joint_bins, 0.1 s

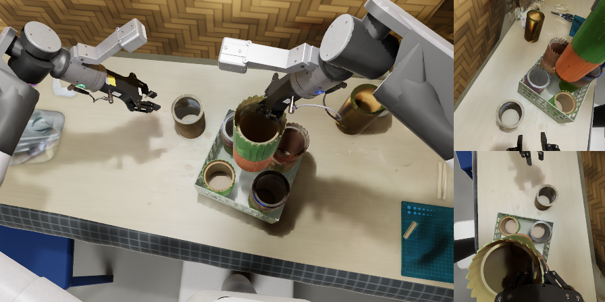R joints 129 22 -115 -80 75 51 57, 440 15 417, 6 35 -93, 99 -14 1, 10. L joints -106 63 108 -77 -51 30 -75, 478 265 312, 8 -59 -80, -93 -34 16, 30. Camera 173 61 1010, 27 3 -96, 10 -100 0

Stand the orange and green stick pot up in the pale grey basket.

130 127 124 126 132 126 125 0 128 128 128 128 128 128 128 109
